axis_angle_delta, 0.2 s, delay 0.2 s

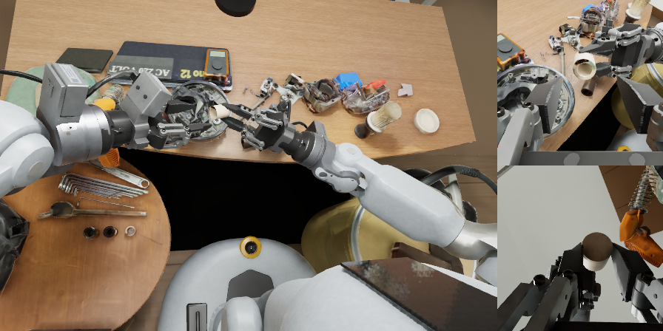R 400 125 166, 32 93 19, -38 31 -87, 26. L 372 178 201, 37 -78 -51, -79 -55 27, 54. Camera 149 201 705, 25 -21 -95, -5 -98 20

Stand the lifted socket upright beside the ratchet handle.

right position: 0.1 -0.1 0.0; gripper: 1.4
left position: 1.3 -1.9 -1.4; rotation: 0.07 -0.35 -0.93 0.6; gripper: 5.5
